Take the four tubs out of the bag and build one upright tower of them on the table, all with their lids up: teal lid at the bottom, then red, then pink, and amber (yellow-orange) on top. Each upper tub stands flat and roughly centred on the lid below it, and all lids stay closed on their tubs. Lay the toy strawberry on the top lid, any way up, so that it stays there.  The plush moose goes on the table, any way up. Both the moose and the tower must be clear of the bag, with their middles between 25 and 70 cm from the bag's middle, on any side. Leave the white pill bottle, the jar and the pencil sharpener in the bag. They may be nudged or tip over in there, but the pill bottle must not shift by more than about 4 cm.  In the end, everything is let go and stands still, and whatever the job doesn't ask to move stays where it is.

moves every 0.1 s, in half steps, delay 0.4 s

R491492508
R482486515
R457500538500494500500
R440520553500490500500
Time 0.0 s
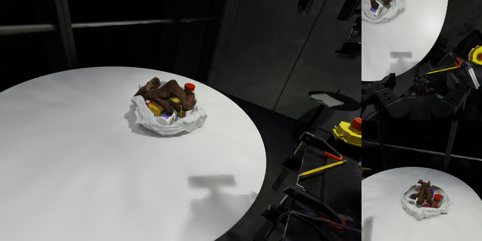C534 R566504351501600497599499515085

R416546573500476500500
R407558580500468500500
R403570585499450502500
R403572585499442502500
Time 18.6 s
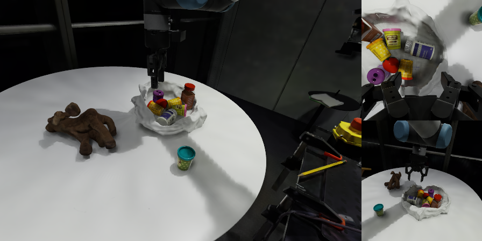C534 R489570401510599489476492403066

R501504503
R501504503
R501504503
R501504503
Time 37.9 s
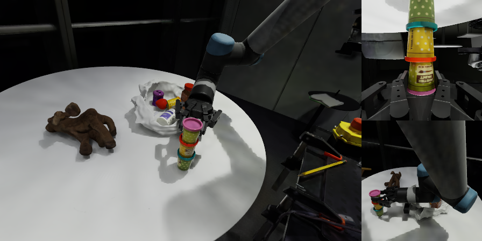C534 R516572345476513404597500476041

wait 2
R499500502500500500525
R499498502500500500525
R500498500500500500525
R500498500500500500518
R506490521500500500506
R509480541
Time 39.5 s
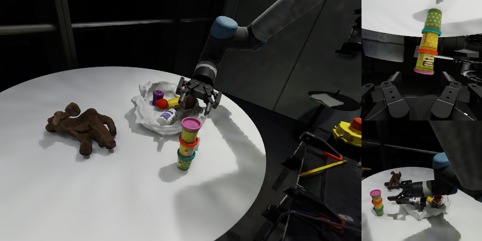C534 R517567366477527407596523483066

R485506581577434554500
R485508581577428547500
R485512581576420538500
R483514581574416531500
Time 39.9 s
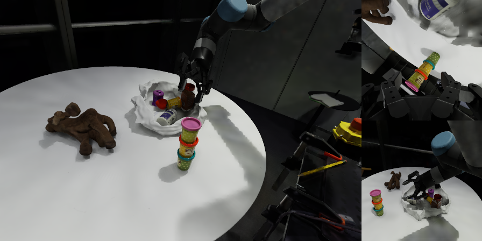C534 R515568384480562424575559529066

R482518583569412521500
R480520584569410515500
R477534592559418505500
R476546595551428500500
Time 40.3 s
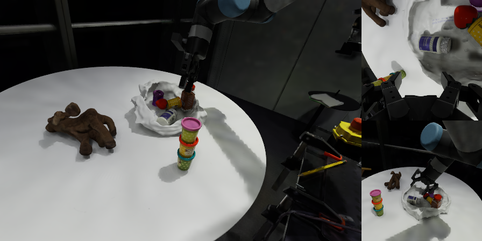C534 R513571399487588454531548582066

R482556572528456497500
R488554542513476498500
R493534515503494499500
R496514505
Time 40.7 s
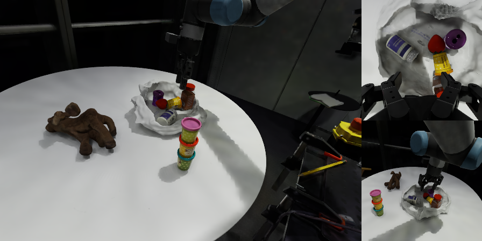C534 R510574414493599485483513598066

hold
hold
hold
hold
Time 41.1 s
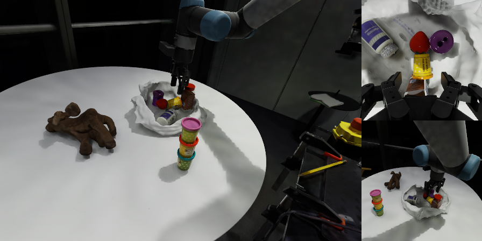C534 R507584424496600497463501593066

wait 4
R498520499502496501492
R496538499503492499492
R496558499503490499493
R497566497501492498500
R498564499
R499558497
R501542498
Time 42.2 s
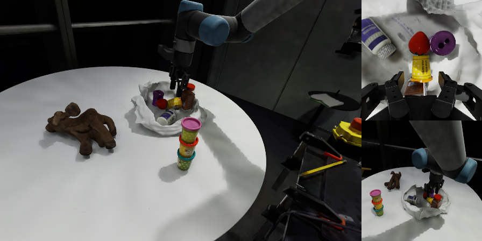C534 R506588424497600498460500592058

R498534499
R500518500
R500512500
hold
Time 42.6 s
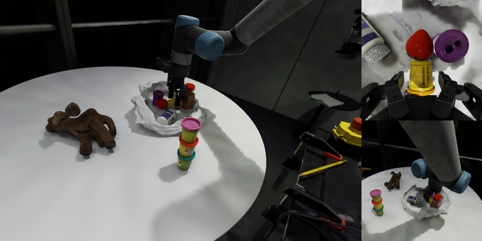C534 R506598424497600499458500591058

hold
hold
hold
hold
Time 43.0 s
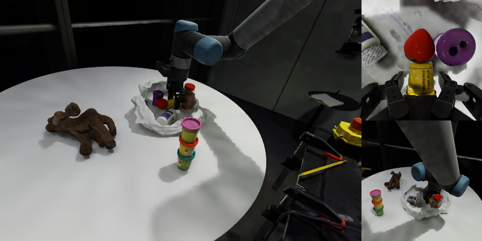C534 R506601424497600499458500591058

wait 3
R500500500500500500460
R500498500500500500460
R500498500500500500460
R500498500500500500460
R502478501500500500460
R502458501500500500460
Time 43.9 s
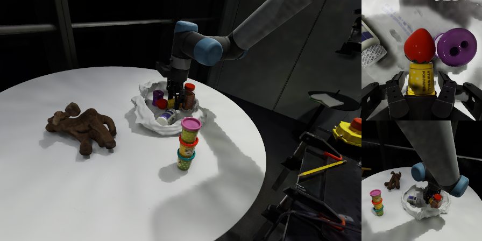C534 R506601424497600499458500591049

R503424492497504501490
R506404483496508501490
R510386446478532497490
R514384416462552493490
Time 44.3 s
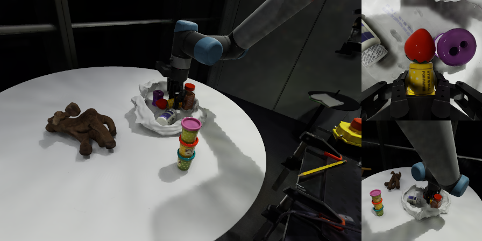C534 R506600424497600498458500591041

R513396393444578483490
R513410394436588476490
R511424394431594460490
R511428394429592453490
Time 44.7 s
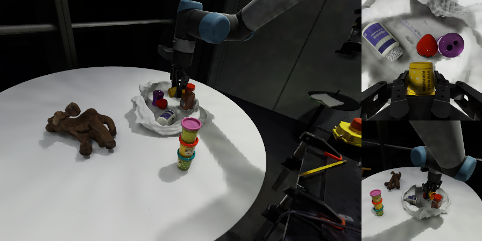C534 R507584418498599490469509594041

R511438392430586438490
R514444391430580432490
R513452388430568419490
R513456386430560415490
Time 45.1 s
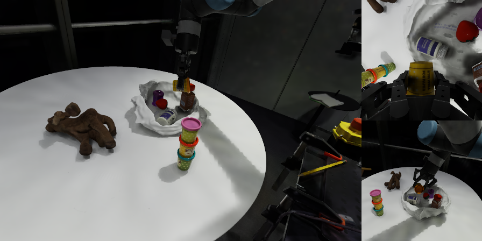C534 R510568397500587451526547584041

R512464377434548410490
R514466367435538410490
R515482370452522431490
R514496378464512450490
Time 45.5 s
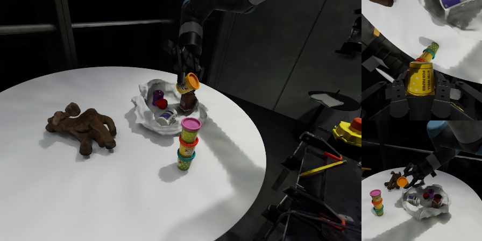C534 R512558377501557418580549535041

R510518415483504475490
R504526444492502487490
R501520477
R500508487
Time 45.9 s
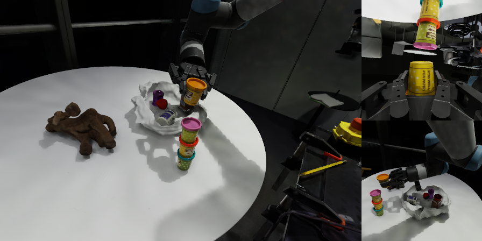C534 R515553356502524403599511504041

hold
hold
hold
hold
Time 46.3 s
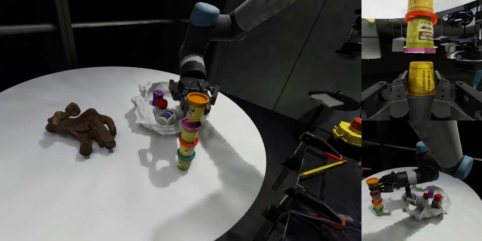C534 R516557344502517401600500502041

hold
R497508501
R495516502497500501490
R497522503
R497524501
R499520502
R499516502
R499508502
R499506502
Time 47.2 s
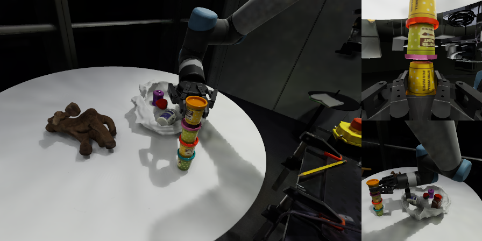C534 R516559344502515401600500502041

hold
hold
hold
hold
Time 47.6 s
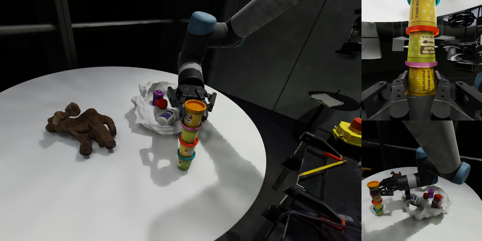C534 R515562344502515401600500502041

R500500500500500500526
R500500500500500500526
R501500503500500500526
R501500503500500500518
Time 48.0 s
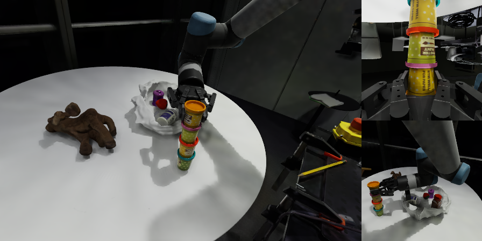C534 R515562344502515401600500502041

R500488523500500500506
R500478544
R493474589511500504500
R488478616521500505500
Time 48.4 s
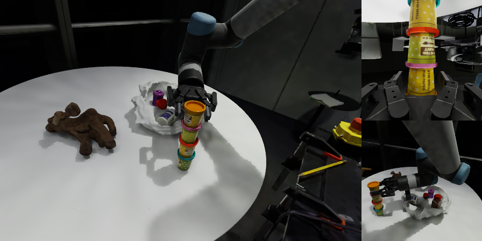C534 R515562344502515401600500502063

R476494640549500512500
R471510642571500516500
R464524636587498519500
R465524628589496518500
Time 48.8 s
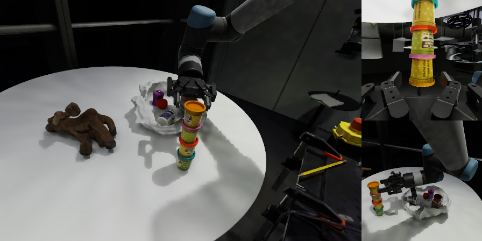C534 R514559355502519402600502502066

R466530617586494514500
R466530611586494514500
R466534605581492511500
R465536602579490510500
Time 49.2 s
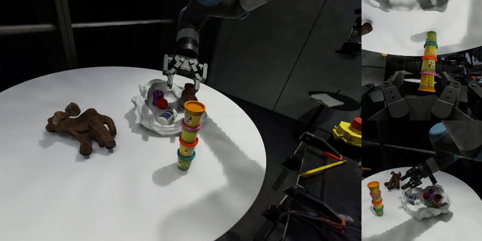C534 R509561380499559419599510506066

R463550603570490505500
R459560607562492504500
R470564576537496502500
R481560544516498501500
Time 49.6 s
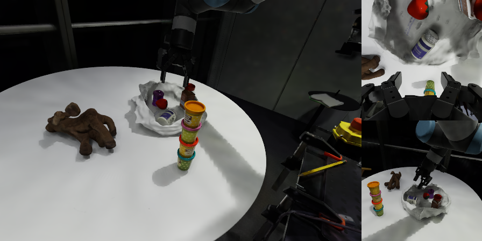C534 R502568401495592461598513517066

R491536514
R496514507
hold
hold
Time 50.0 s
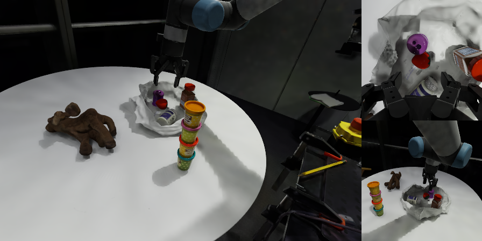C534 R496579417493600493597508525066

R499518497501504498500
R497536497501506498500
R495556496501508498500
R496564494
R498562493
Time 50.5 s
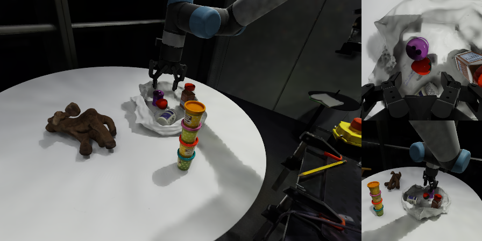C534 R495583419493600494597508525066

R498556493
R500542494
R500536494
R499518496
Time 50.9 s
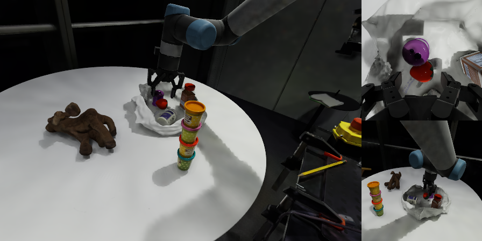C534 R494592419494600495597507521066

R499510496
hold
hold
hold
